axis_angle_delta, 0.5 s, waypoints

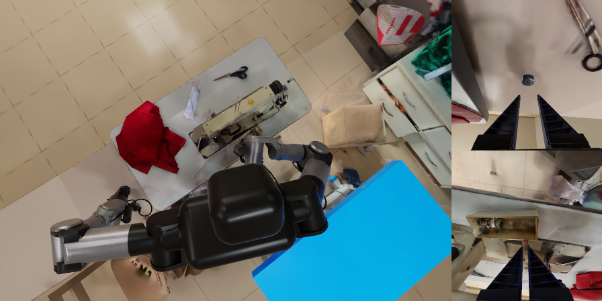R 271 -116 87, 20 0 -98, -50 86 -10, 11. L 173 575 1, 31 27 -91, -65 76 0, 35. Camera 145 2 1131, 10 -3 -99, -22 -98 1

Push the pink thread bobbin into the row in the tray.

right position: 1.0 -4.8 -0.9; rotation: -0.89 -0.43 0.16 2.6; gripper: 0.7
left position: 0.0 0.0 0.0; rotation: -0.59 0.57 -0.57 0.1; gripper: 3.4
